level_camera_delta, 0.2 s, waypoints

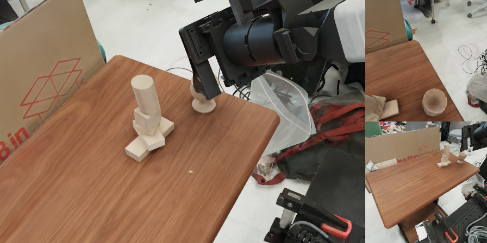R 55 460 529, -44 61 66, 81 -5 58, 73. Camera 572, 0 72 69, 100 0 0

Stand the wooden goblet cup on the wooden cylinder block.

R504498500501497505501
